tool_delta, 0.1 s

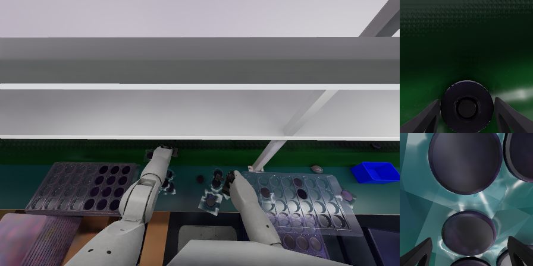R 181 979 228, -1 100 1, 44 0 90, 79. L -210 991 498, 8 91 41, 98 0 -19, 58. Base. Camera 1012, 0 83 56, 100 1 0

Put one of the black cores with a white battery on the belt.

R499498508500500500501 L506502495500500500514 B500500500
